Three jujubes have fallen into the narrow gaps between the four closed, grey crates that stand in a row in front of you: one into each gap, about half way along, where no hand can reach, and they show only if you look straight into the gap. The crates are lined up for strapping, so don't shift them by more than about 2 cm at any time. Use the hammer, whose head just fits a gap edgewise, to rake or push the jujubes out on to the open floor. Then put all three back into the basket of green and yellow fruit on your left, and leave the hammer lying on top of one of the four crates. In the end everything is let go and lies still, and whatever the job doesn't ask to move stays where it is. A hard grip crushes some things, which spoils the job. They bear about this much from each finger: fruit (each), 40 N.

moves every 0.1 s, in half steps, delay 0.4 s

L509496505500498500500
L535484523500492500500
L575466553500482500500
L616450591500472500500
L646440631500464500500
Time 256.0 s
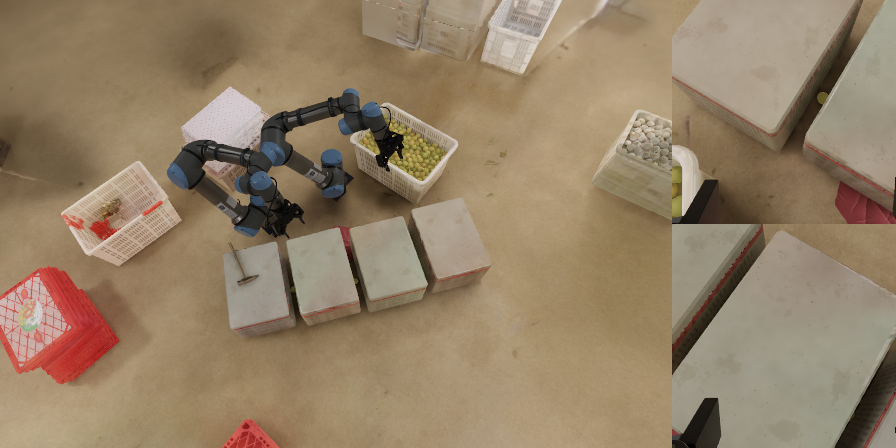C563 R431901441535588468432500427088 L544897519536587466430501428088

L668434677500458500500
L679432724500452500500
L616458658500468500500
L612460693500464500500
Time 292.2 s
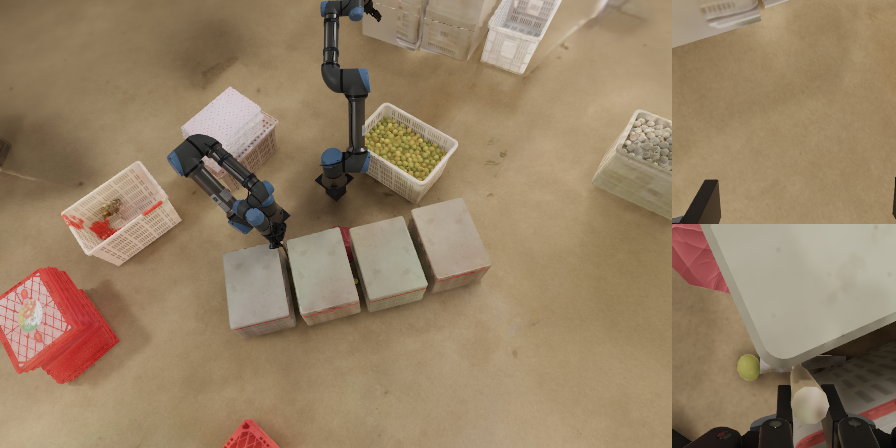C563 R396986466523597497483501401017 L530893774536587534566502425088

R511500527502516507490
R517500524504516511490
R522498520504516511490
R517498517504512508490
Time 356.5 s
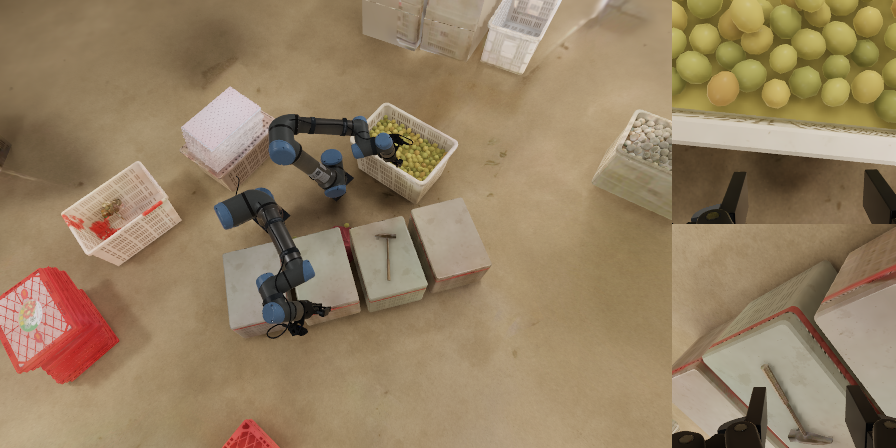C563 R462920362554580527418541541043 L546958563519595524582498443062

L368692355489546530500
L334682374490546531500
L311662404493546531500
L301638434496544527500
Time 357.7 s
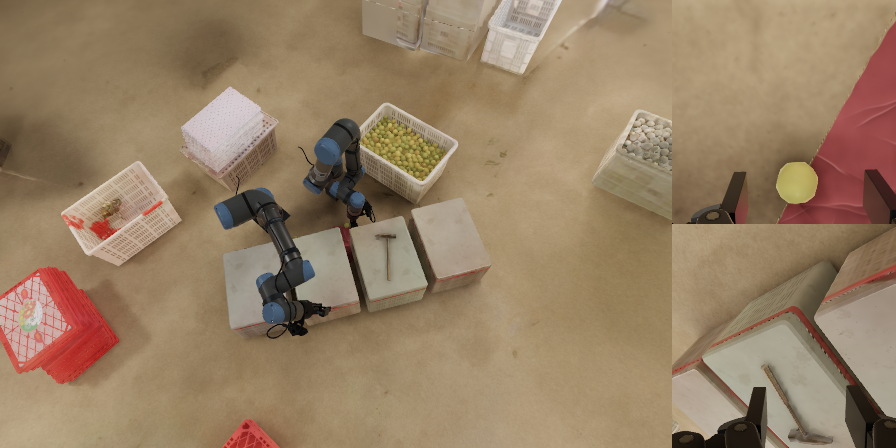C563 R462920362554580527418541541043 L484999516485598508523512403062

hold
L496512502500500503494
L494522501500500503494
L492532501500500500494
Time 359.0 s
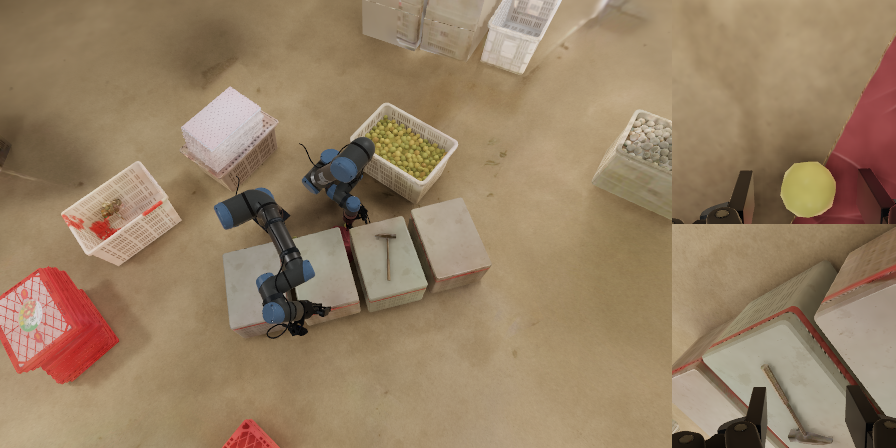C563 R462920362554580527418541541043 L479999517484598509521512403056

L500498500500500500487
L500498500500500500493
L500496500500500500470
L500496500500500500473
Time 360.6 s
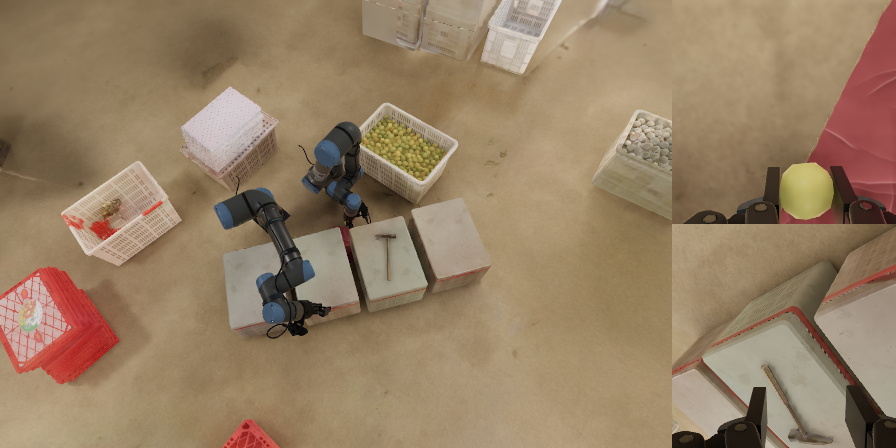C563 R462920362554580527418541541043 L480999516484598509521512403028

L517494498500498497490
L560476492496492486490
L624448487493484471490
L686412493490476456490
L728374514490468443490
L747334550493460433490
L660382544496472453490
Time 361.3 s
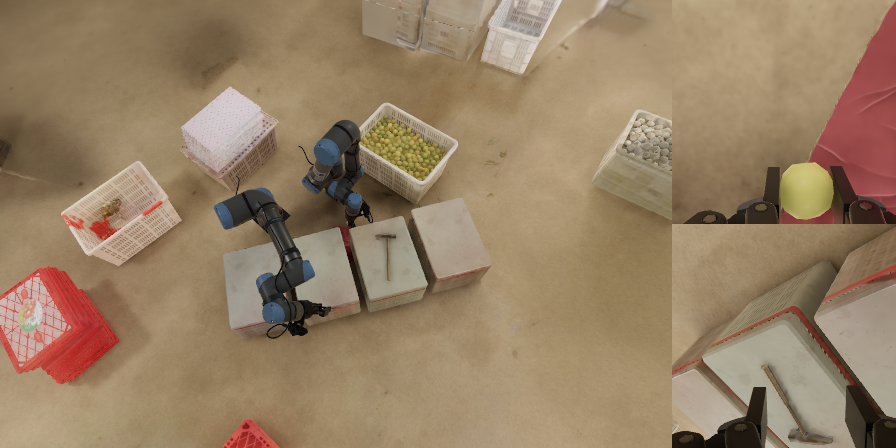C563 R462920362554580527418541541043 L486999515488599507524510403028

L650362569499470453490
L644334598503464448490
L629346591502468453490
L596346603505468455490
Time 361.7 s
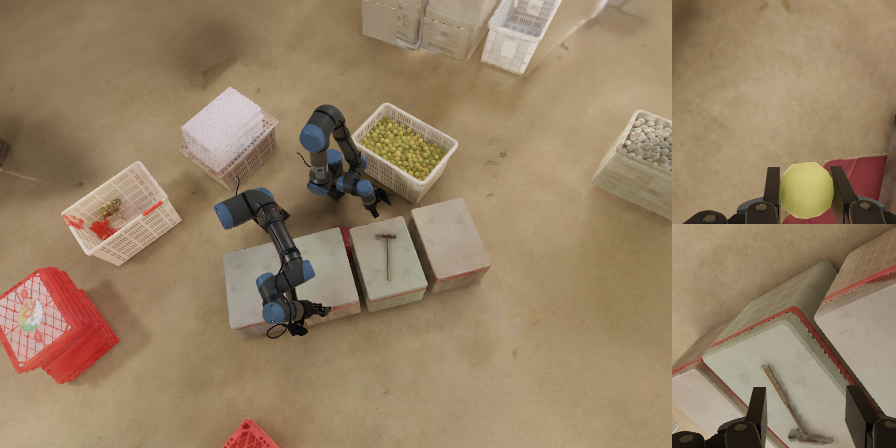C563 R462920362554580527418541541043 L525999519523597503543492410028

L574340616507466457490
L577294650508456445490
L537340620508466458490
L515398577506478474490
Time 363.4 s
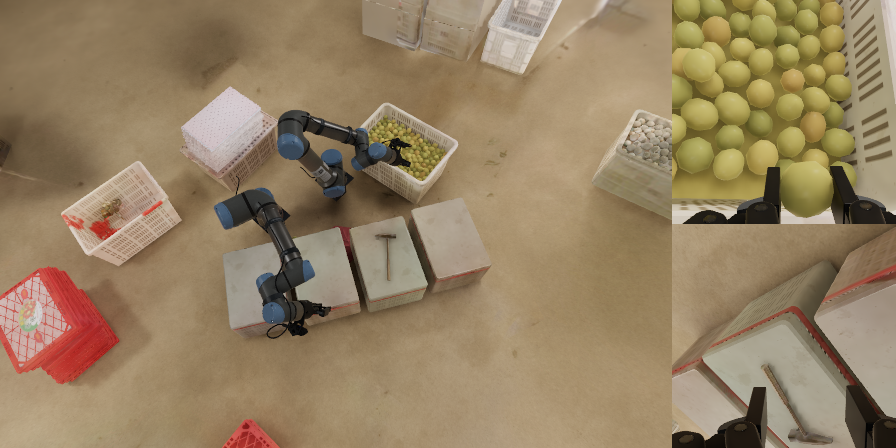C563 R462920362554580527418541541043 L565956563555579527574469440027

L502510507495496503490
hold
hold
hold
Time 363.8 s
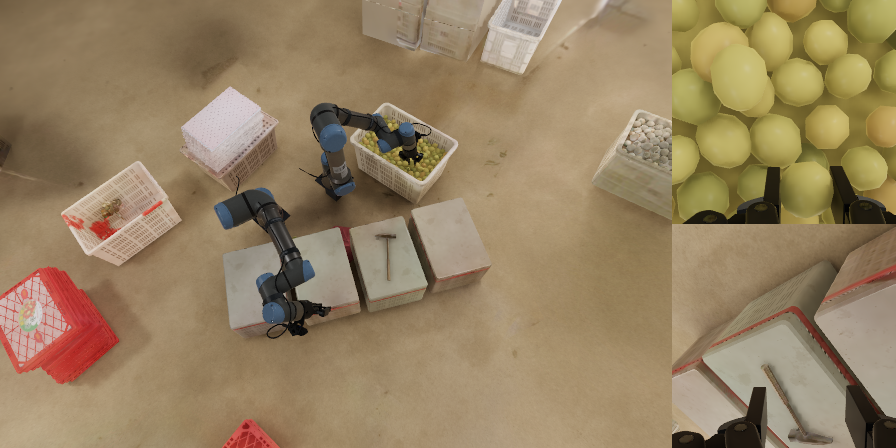C563 R462920362554580527418541541043 L576980580519598503594483470027

L500502500500500500535
L500504500500500500535
L500504500500500500535
L498504499500500500525
L498490499500500500512
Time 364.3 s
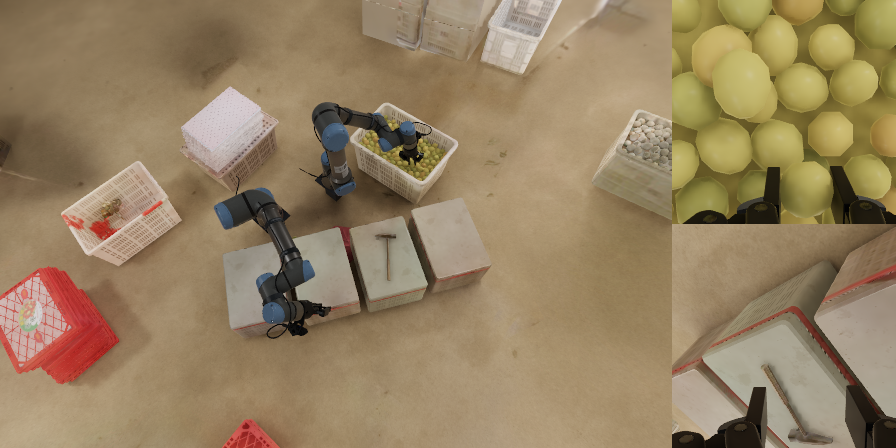C563 R462920362554580527418541541043 L576981581518598501594483472027

L498478499
L500466500
L502464501
L502476501
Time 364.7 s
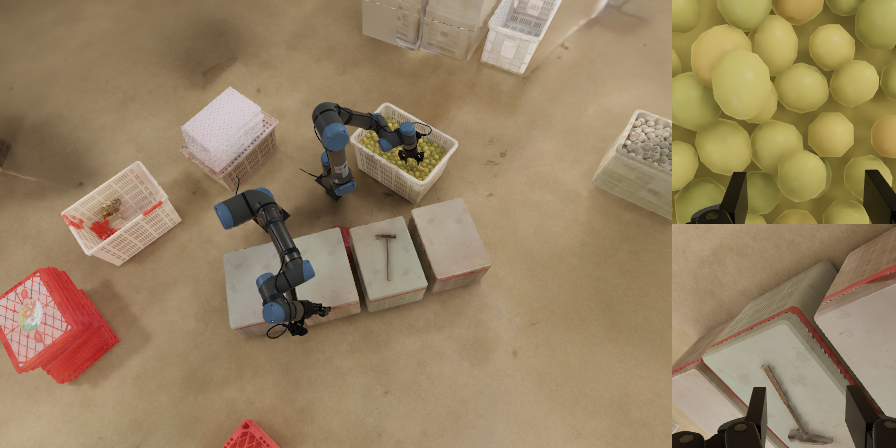C563 R462920362554580527418541541043 L576981581518598501594483472062

L500490500
hold
hold
hold
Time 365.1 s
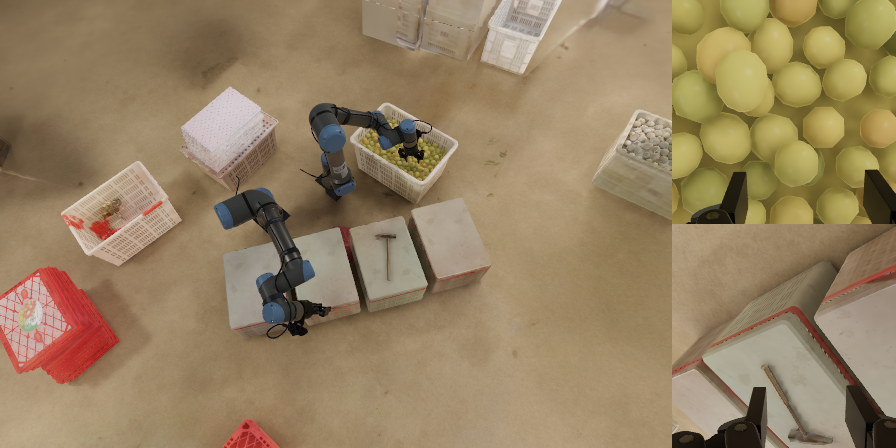C563 R462920362554580527418541541043 L576976581518598501594483472062

hold
L490486490503500503500
L467452461513502506500
L434410432528504507500
L412380418537504505500
L407382430537504499500
L430412453525502497500
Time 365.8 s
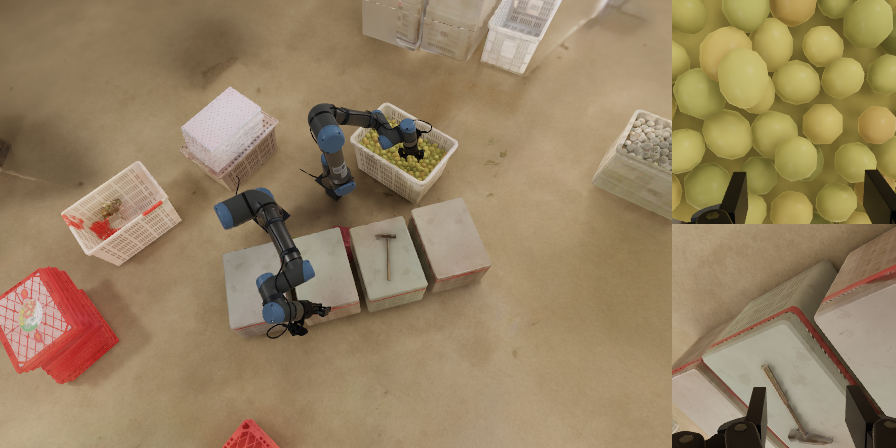C563 R462920362554580527418541541043 L575974580517599502595485471062

L465458480513502497500
L491486495
hold
hold
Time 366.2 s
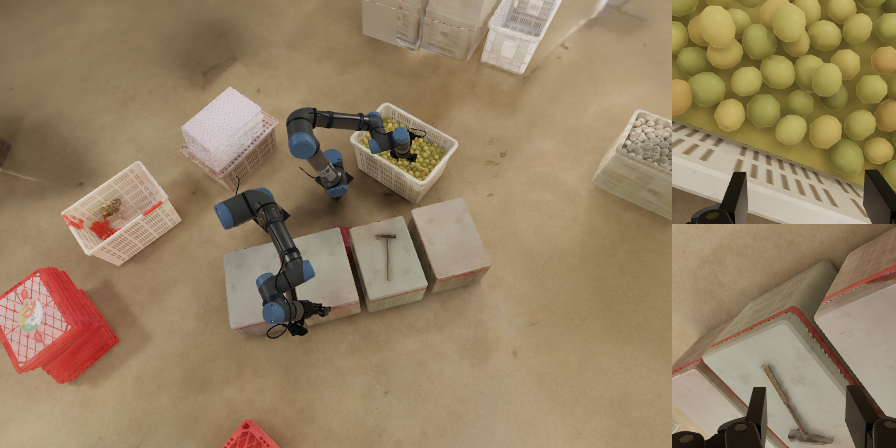C563 R462920362554580527418541541043 L560956567515596522594493467062

hold
L498506490
L488526464497504503500
L473554429494510508500
L450582393488516511500
L424602364487518516500
L393618349488520518500
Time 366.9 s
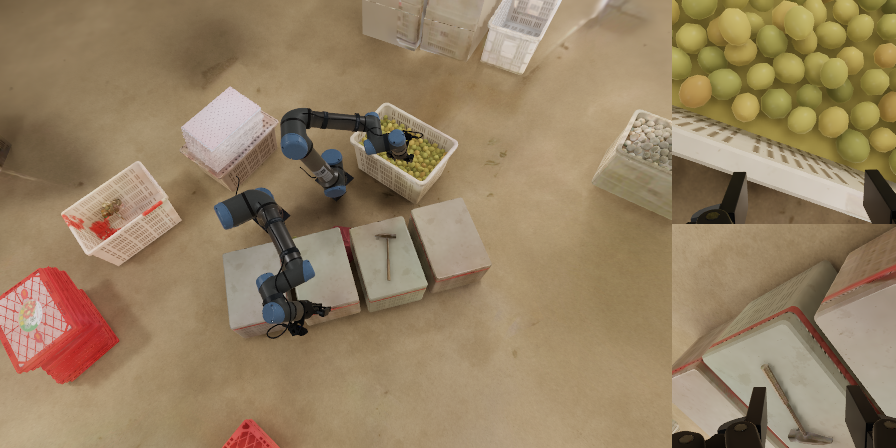C563 R462920362554580527418541541043 L557953565516596525594494466062

L360628346490522522500
L325632357491524524500
L295630375493526528500
L274624408497526529500
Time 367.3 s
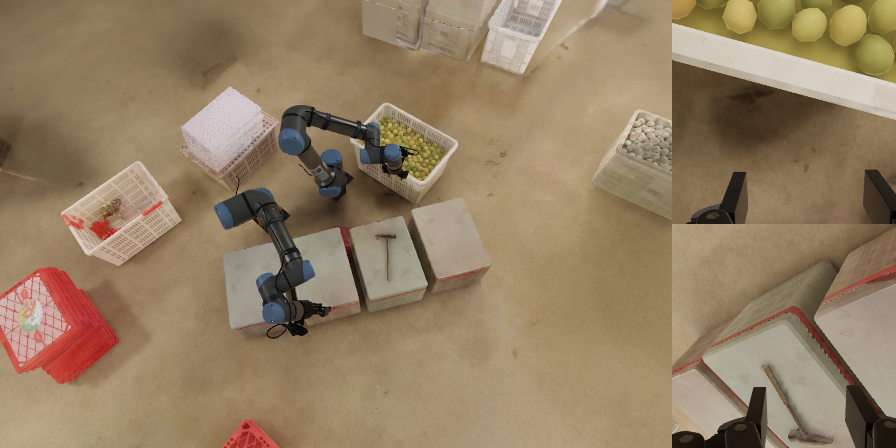C563 R462920362554580527418541541043 L550965549512598519591497459062

L261616443500524528500
L262604480507522526500
L273588514508520525500
L295572540511520522500
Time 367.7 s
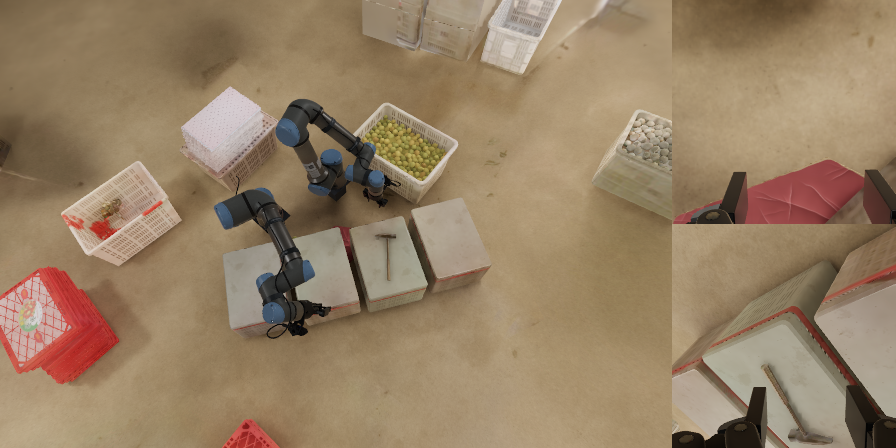C563 R462920362554580527418541541043 L515991521497599512582509444062

L325558557512516517500
L361544560513514513500
L399530555510510510500
L439516538505506507500
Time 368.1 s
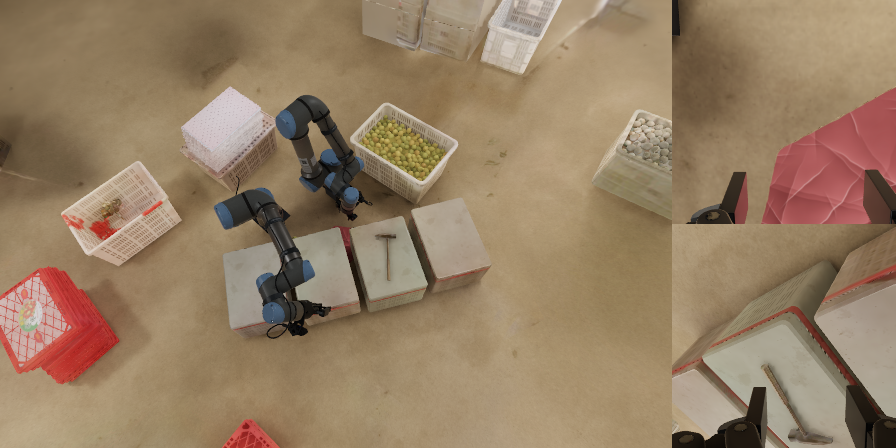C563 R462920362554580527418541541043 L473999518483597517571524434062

L473506517
L495502503
hold
hold
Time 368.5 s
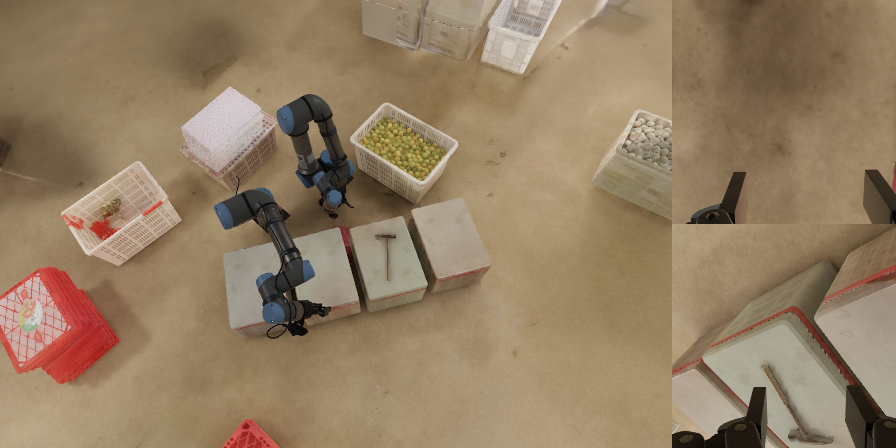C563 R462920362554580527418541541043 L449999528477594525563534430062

hold
L498502493
L494506479494506501500
L484512459489512501500
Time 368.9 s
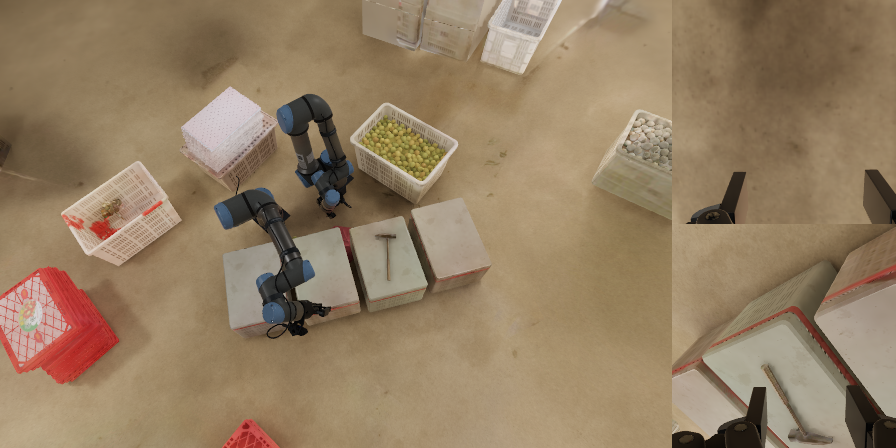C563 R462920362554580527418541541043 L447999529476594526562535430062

L474518440482518503500
L461524425478522505500
L447528416474526507500
L429532412471530507500
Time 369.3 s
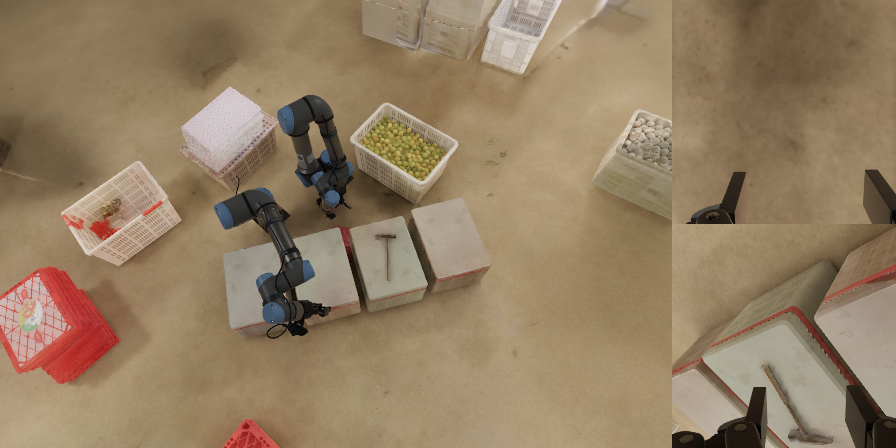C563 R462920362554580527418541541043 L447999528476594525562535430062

L414534415471532510500
L402536424470534512500
L395536439470534515500
L391534453473532514500
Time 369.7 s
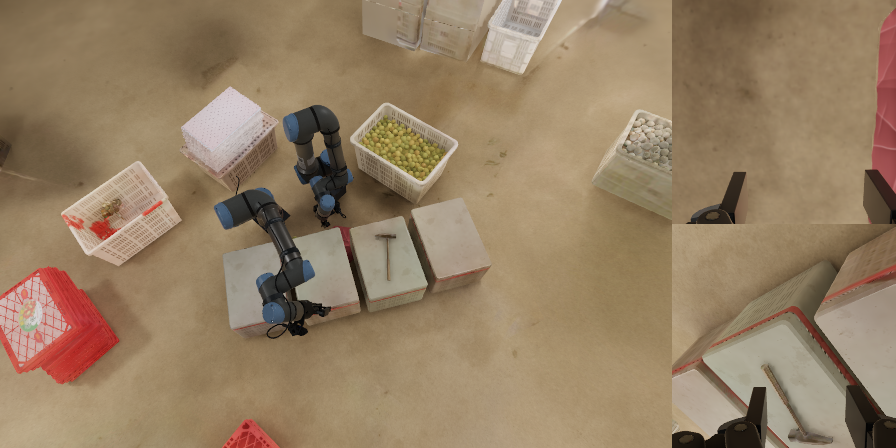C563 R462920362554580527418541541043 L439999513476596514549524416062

L397530468477528515500
L408524480483524512500
L429520492487520510500
L454512496491514505500
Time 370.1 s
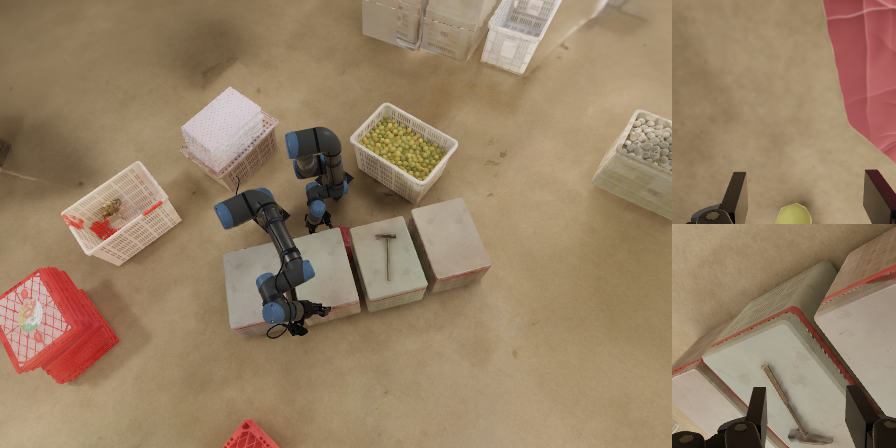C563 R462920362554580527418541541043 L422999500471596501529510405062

L480506499495506503500
L493502499
L499500502
hold
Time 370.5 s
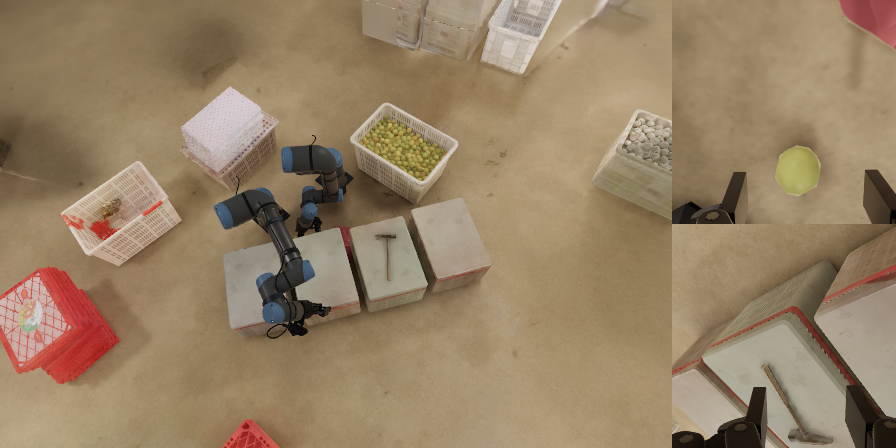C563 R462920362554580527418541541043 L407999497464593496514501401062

hold
hold
hold
L496512499500500500494
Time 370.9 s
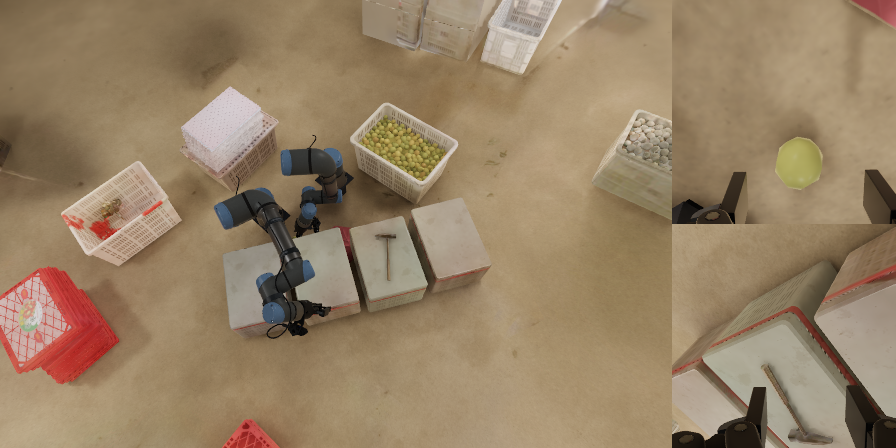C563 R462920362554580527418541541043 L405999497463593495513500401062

L491522498500500500494
L486532499500500500494
L486530499
L487530500
L488526498
L490524500
L493516499
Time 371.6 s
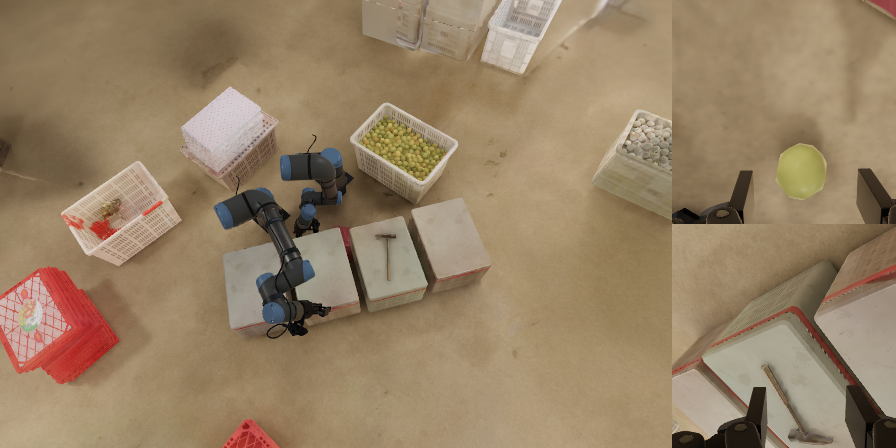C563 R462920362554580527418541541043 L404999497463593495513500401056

L497508500500500500484
L500502500500500500484
L500500500500500500478
L500500500500500500492
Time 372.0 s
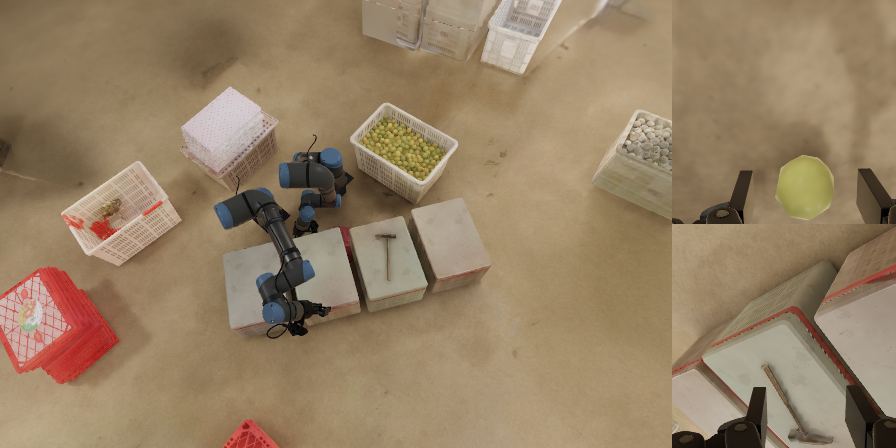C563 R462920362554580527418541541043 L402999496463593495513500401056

L500498500500500500486
L500498500500500500493
L500496500500500500468
L500496500500500500471
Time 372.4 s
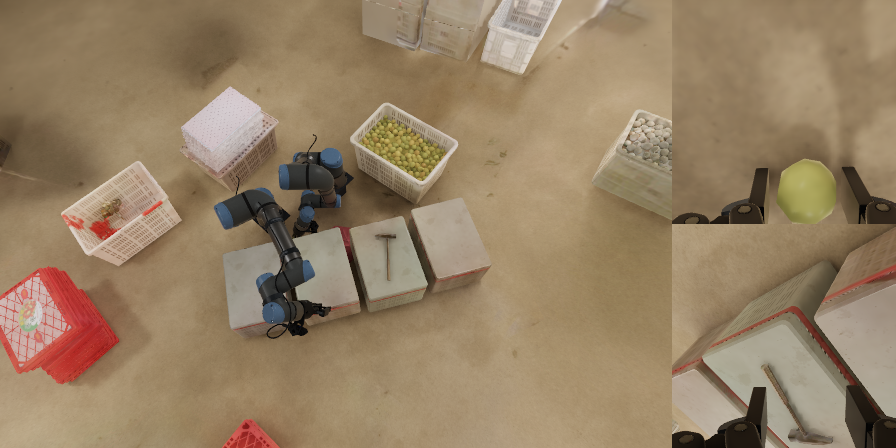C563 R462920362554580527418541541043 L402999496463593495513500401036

L504486501500500500471
L507476501500500500471
L510468500
L510468500
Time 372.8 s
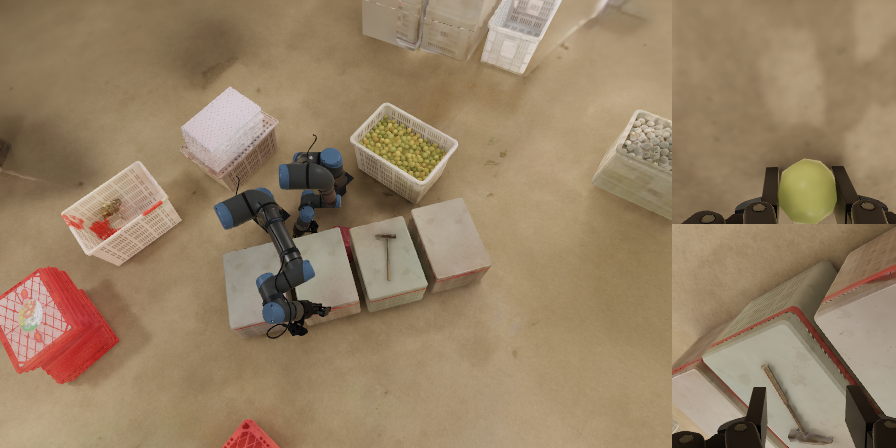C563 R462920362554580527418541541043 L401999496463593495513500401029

L512468502
L510470500
L506482499
L503494500
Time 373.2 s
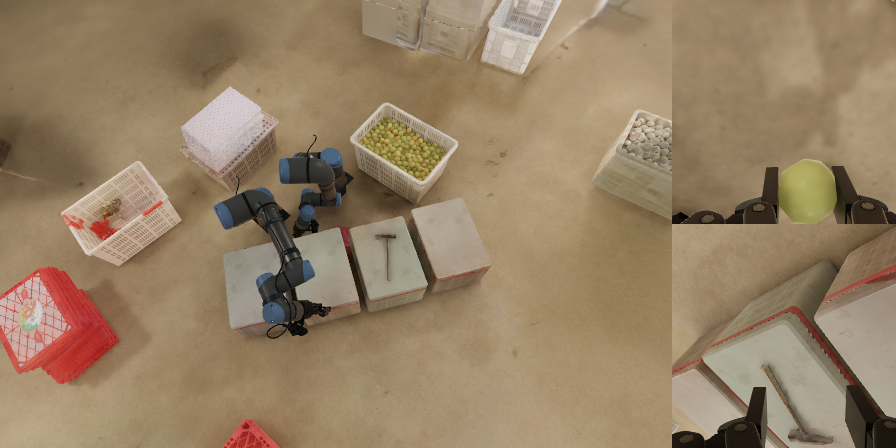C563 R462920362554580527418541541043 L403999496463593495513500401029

hold
hold
hold
hold
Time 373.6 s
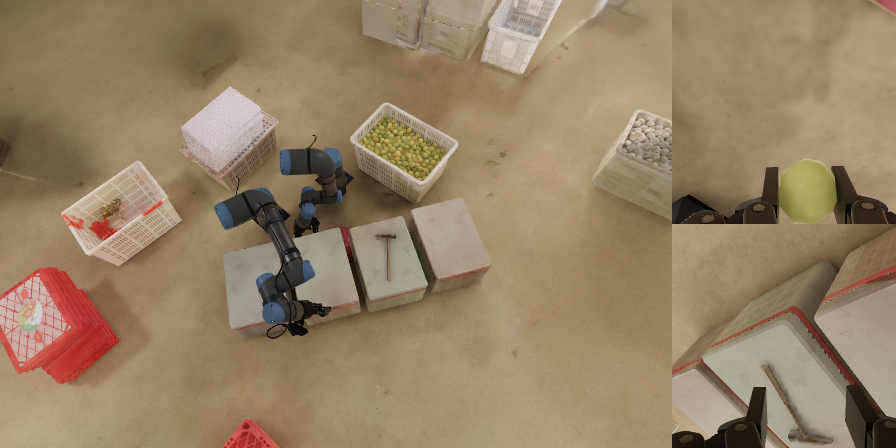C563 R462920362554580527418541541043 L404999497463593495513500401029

L504496498501498498490
L518486497504492498490
L536470493507484495490
L556454494508478493490
L570442500510472490490
L582436510512466489490
L589434520514462489490
L590434534514460489490
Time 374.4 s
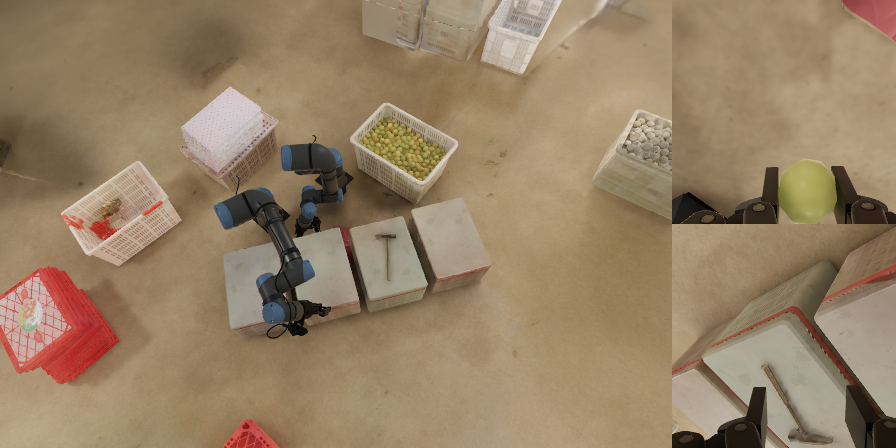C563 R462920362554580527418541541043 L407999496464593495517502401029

L586436546516458490490
L578444556516458490490
L568454562516460490490
L558464565516464490490
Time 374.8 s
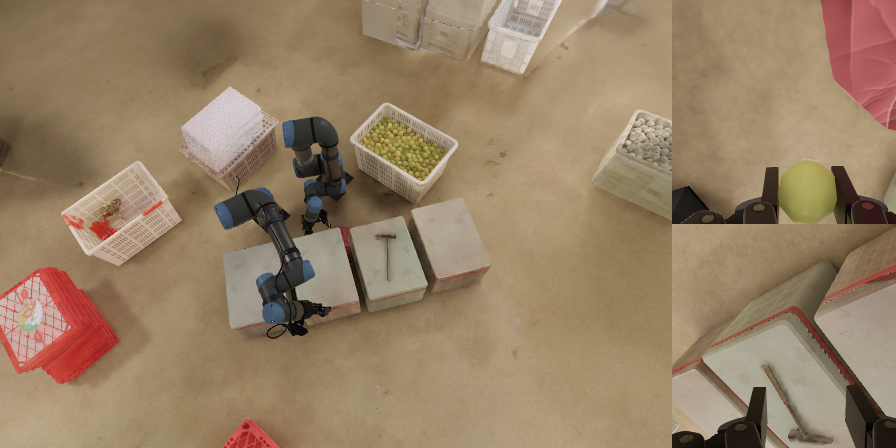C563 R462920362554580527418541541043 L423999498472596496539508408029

L547472563513468490490
L536480555511474493490
L524488543508480496490
L513494526505486497490
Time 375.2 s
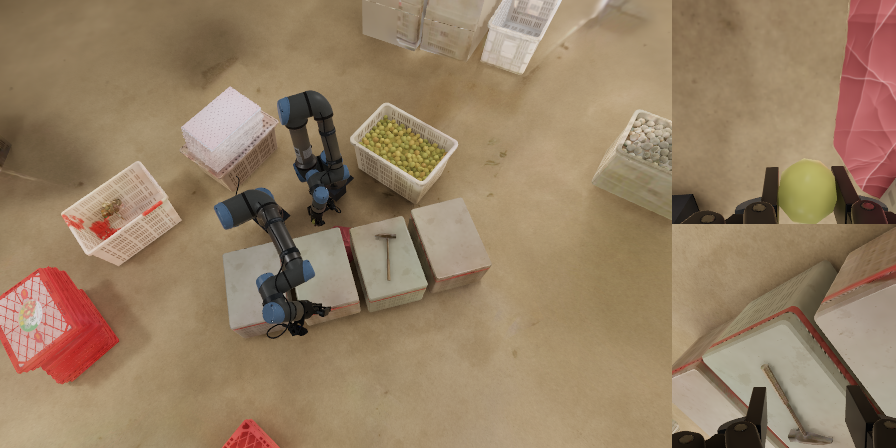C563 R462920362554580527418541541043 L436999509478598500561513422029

L506498512504494498490
L500500503
L499500502
hold
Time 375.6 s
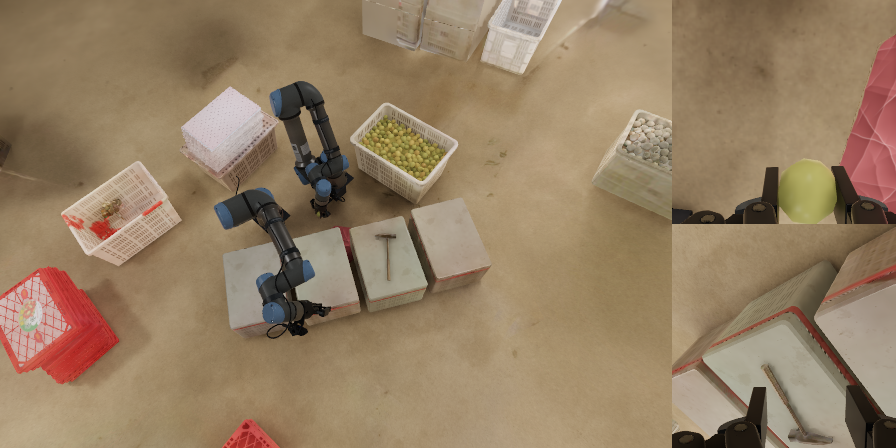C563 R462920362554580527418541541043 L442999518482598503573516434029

hold
hold
L507498495498498499490
L525490484497496497490
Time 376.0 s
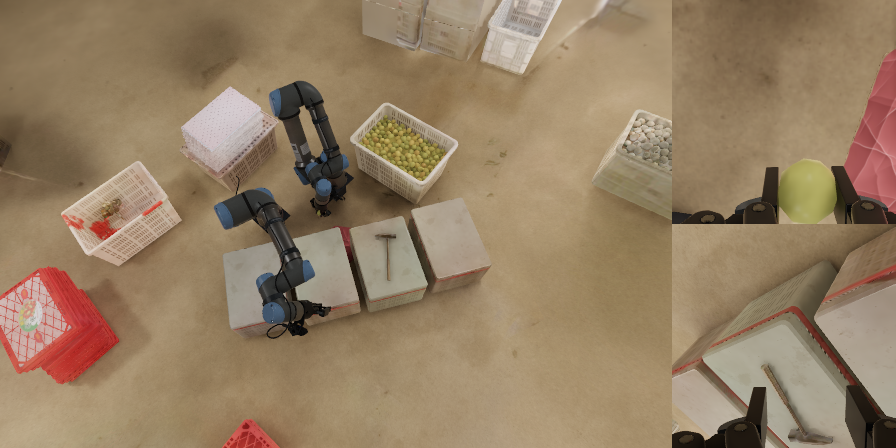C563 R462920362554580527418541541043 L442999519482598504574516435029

L555482467495490496490
L587470452495486493490
L618462443495482491490
L649452446494478488490
L674446456494474485490
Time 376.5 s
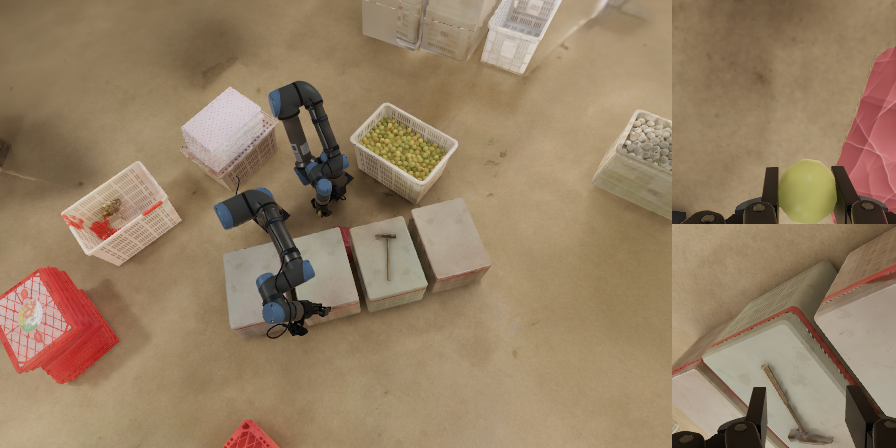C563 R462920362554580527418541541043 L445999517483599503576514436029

L699438473495472483490
L719430497497470482490
L730424527499468482490
L732422559502468481490
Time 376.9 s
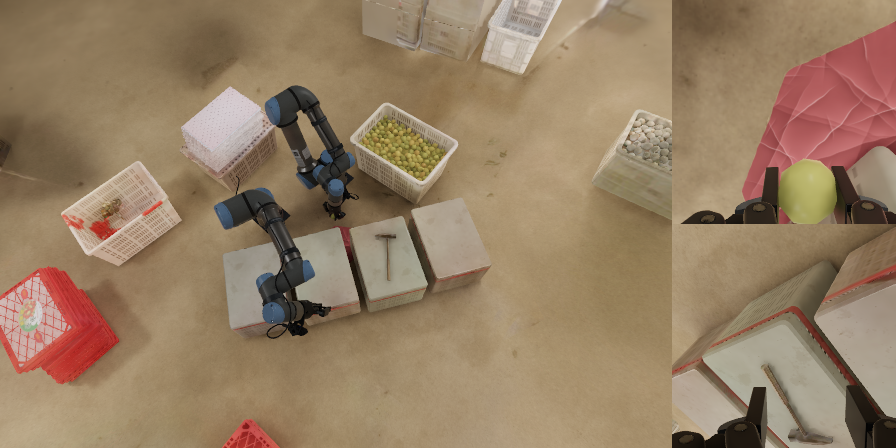C563 R462920362554580527418541541043 L463998509488599498582509443029

L726420590505468481490
L715418619507468482490
L696418643509466482490
L670420658511468486490
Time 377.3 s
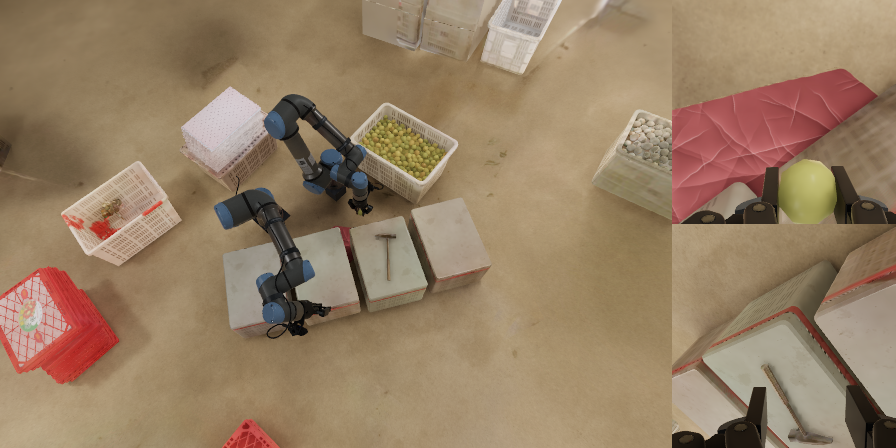C563 R462920362554580527418541541043 L506985508502600495592497462029

L643424667513470487490
L614430664510474490490
L587438653510476490490
L564450631509482495490
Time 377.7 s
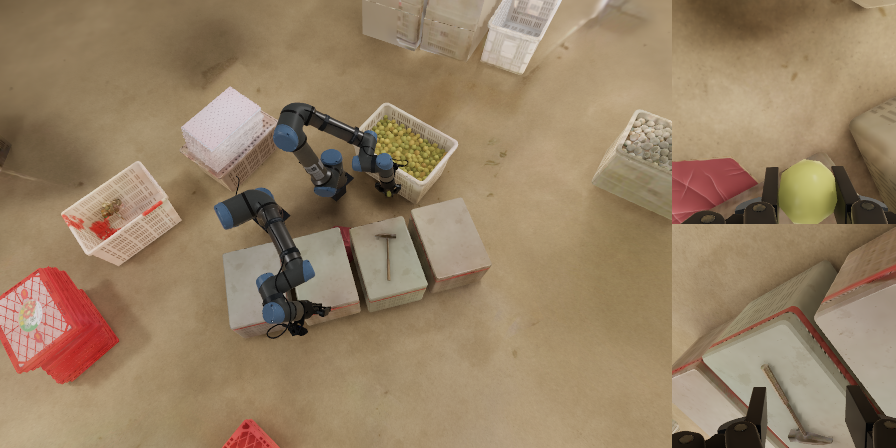C563 R462920362554580527418541541043 L544970529513599501597487481029

L541462602508486496490
L523478564504492498490
L509490528
L502498507
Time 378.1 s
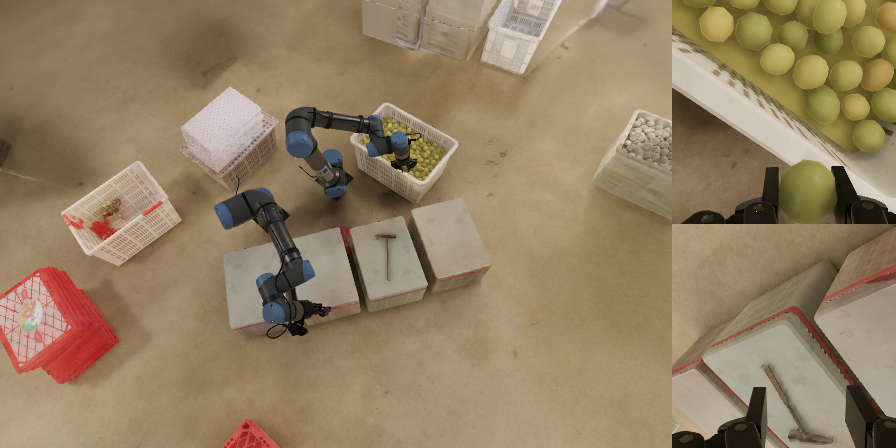C563 R462920362554580527418541541043 L564958558519598511598482496029

hold
hold
hold
L516514513499498502490
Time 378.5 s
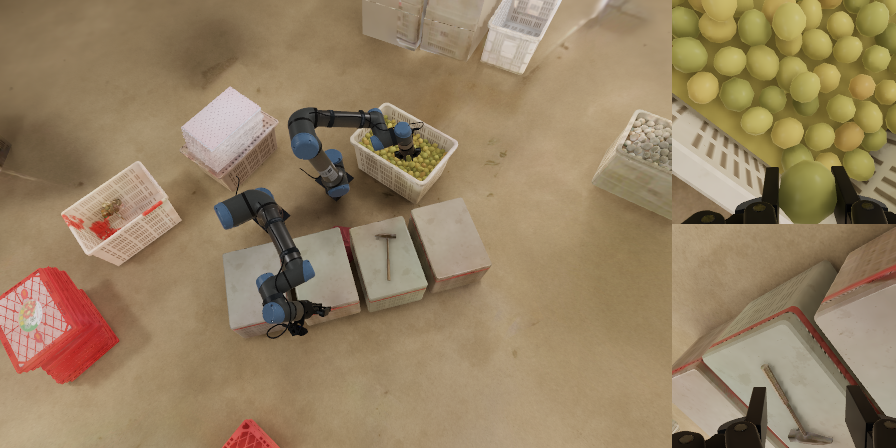C563 R462920362554580527418541541043 L568954569519597514598480500029

L550552543493496502490
L587600583486494504490
L602634613480494502490
L589638616480494502490
L556604586486496502490
L524552543494498501490
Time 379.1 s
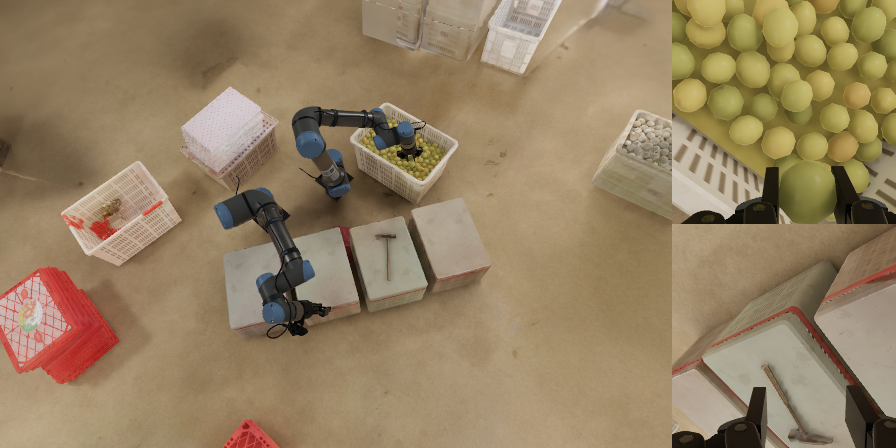C563 R462920362554580527418541541043 L573959573518598512598481502029

L506512512
hold
hold
hold
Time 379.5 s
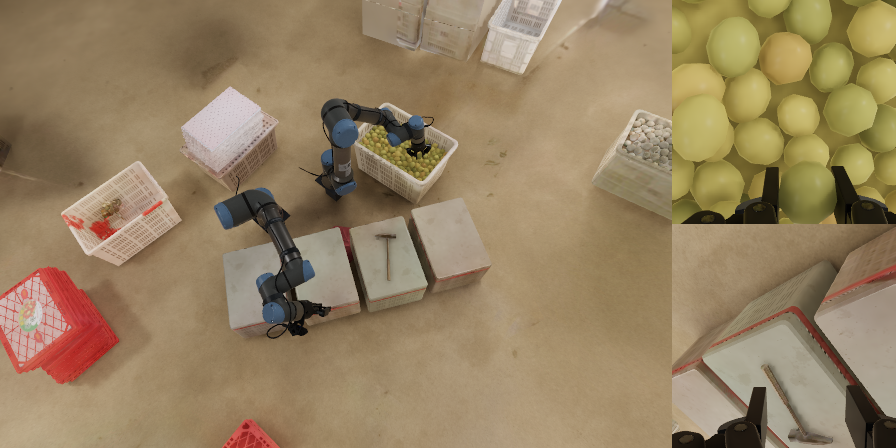C563 R462920362554580527418541541043 L587980590517599503598483507029

L500502500500500500533
L500504500500500500533
L500504500500500500533
L500504500500500500524
